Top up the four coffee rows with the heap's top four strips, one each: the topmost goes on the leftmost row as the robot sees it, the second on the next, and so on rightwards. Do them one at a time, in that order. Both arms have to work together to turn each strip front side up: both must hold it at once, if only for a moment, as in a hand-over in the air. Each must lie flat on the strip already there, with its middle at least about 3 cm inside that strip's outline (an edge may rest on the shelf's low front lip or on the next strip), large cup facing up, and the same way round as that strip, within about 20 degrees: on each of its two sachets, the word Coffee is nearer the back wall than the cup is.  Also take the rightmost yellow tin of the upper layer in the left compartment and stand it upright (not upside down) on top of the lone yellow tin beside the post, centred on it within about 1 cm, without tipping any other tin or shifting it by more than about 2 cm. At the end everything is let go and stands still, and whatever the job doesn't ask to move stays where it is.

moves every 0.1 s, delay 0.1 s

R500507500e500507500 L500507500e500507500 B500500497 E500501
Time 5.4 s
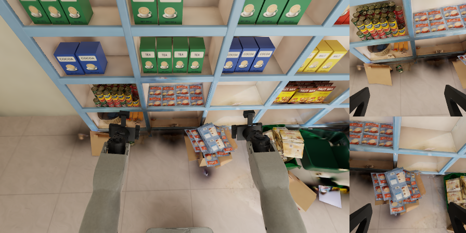C557 R592684360507564577599487502089e584651210 L448685359492562578599514499089e456651208 E500555

R498513500e500514499 L499515500e499514500
R498519500e500520499 L500521500e499520500
R499521500e500522499 L500524500e499522500
R499522499e500523499 L499524500e499522500
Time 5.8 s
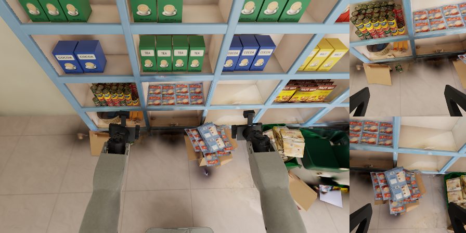C556 R587686361507564577599487501089e577652211 L443686361493562578599514498089e450652209 E500555

R499523499e500523499 L499523500e499523500
R500523500e500523500 L499524500e499523500
R500523500e500523500 L499524500e499522500
R500522500e500522500 L499524500e499522500
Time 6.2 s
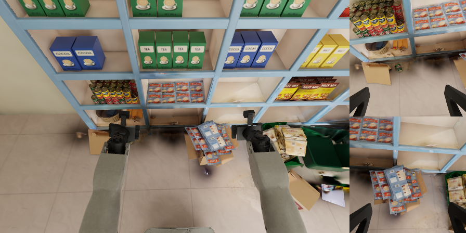C556 R590686363507564577599487502089e582652213 L446686361492562578599514499089e454652210 E500555

R500522500e500522500 L499524499e499522500
R500522500e500523500 L499524499e499523500
R499523500e500523500 L499523500e499523500
R499523500e500523500 L499523500e499523501
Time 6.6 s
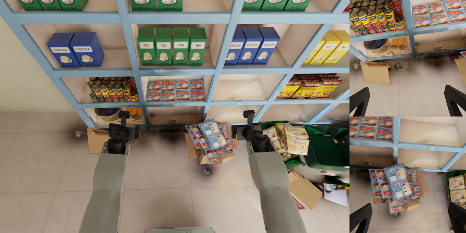C557 R589687360507564577599487502089e582654210 L445688358492562578599514499089e454654207 E500555

R500522500e500522500 L499524500e499522500
R500523500e500522500 L499523500e499522500
R500523500e500523500 L499523500e499522501
R500522500e500523500 L499524500e499523500
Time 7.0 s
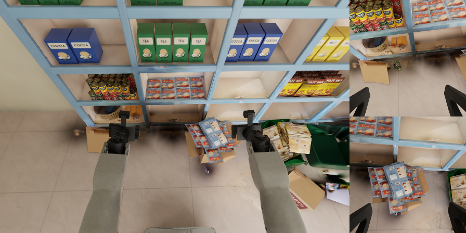C556 R586686362506564577599487503089e580652211 L442687358492562578599514500089e452653207 E500555

R500523500e500523500 L499524500e499523500
R500523500e500523500 L499524500e499523500
R500523500e500523500 L499524500e499522500
R499522500e500522500 L499524500e499522500
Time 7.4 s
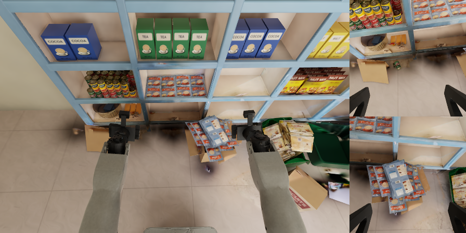C557 R588689359507564577599487502089e581655209 L445689358492562578599514499089e453655207 E500555

R500522500e500522500 L499523500e500522500
R500523500e500523500 L500523500e500523500
R500523500e500523500 L500523500e500523500
R500523500e500523500 L499523500e499523500
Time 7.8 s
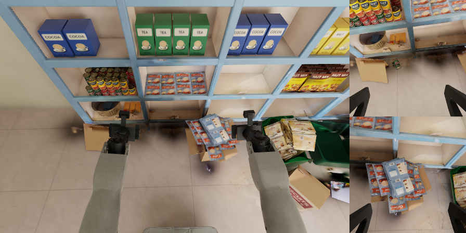C556 R587688361507564577599487502089e579654211 L443689359492562578599514499089e452654208 E500555

R500522499e500522499 L500523500e499522500
R500522500e500522500 L499524500e499522500
R499523500e500523500 L499523500e499523500
R500523500e500523500 L499523499e499523500
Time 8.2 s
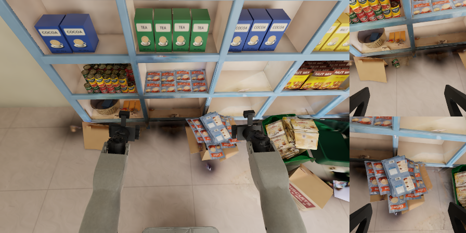C556 R587684358507564577599487502089e579650207 L444685356493562578599514498089e452651205 E500555

R500523500e500523500 L499524500e500523500
R500522500e500522500 L500524500e500522500
R500522500e500522500 L500523500e500522500
R500522500e500523500 L499523500e499522500
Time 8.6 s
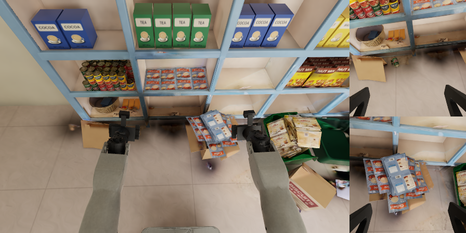C556 R585683364507564577599487501089e576649214 L441684364493562578599514498089e448650213 E500555

R500523500e500523500 L500524500e499523500
R500523500e500523500 L500523500e499523500
R500523500e500523500 L499523500e499523500
R500523500e500523500 L499523500e500523500
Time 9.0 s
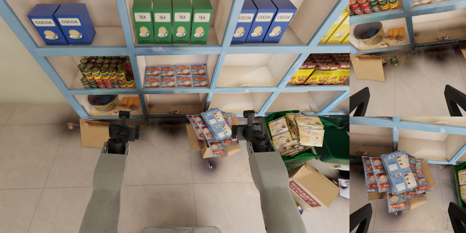C556 R587687362507564577599487502089e579653211 L443688360493562578599514498089e451654209 E500555

R500523500e500522500 L499523500e500522500
R500523500e500522500 L500524499e500522500
R499522500e500522500 L500524499e499522500
R500522500e500523500 L500523500e499523500
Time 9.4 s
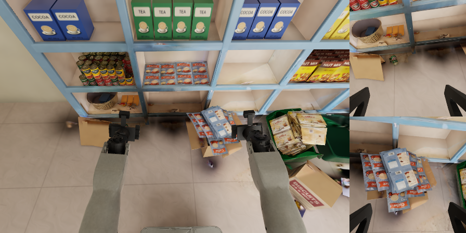C556 R589686362507564577599487502089e581652212 L445687360493562578599514498089e453652209 E500555

R500523500e500523500 L499523500e499523500
R500523500e500523500 L499523500e499523500
R500523500e500523500 L499524500e500523500
R500522500e500523500 L500524500e500522500
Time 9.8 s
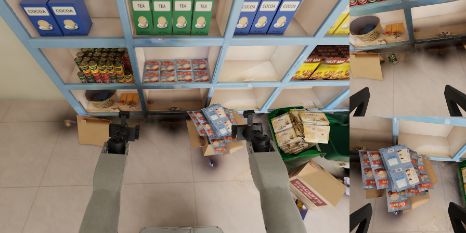C556 R590688359508564576599487500089e580654209 L447689360494562578599514497089e452655209 E500555

R500522500e500522500 L500524500e499522500
R500523500e500522500 L499523500e499522500
R500523500e500523500 L499523500e499523500
R500522500e500523500 L500523500e500523500
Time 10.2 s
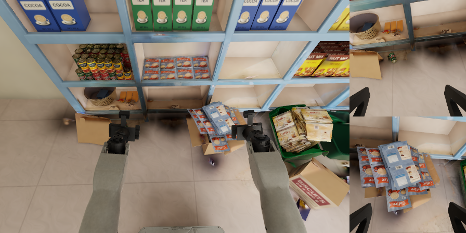C556 R585686356507564577599487501089e576652206 L442686356493562578599514498089e448652205 E500555

R500523500e500523500 L499524500e500523500
R500523500e500523500 L499523500e499522500
R499523500e500523500 L500523499e499522500
R500523500e500522500 L499523499e499522500
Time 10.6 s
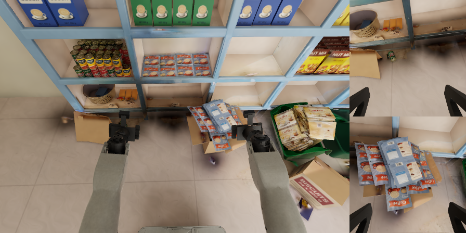C556 R591684361506564577599487502089e584651210 L447685358492562578599514499089e456651207 E500555

R500523500e500523500 L499524500e500522500
R500522500e500523500 L499523500e500523501
R500516500e500517500 L500517500e500517500
R500511500e500511500 L500511500e499511500
